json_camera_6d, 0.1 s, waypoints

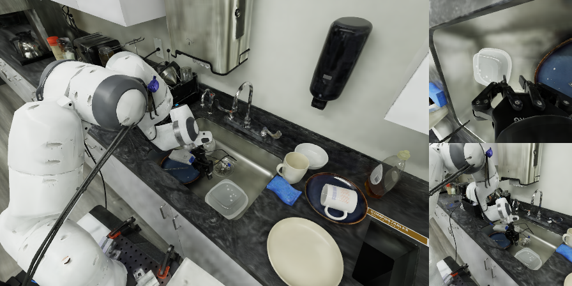R -37 150 995, 31 85 42, -69 -10 71, 40. Camera 744, 0 -71 -70
{"arm": {"position": [-0.037, 0.150, 0.995], "rotation": [-0.652, 0.515, -0.557, -0.692, -0.102, 0.715], "gripper": 0.040}}

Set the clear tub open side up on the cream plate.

{"arm": {"position": [-0.036, 0.151, 0.995], "rotation": [-0.645, 0.519, -0.561, -0.699, -0.103, 0.708], "gripper": 0.040}}
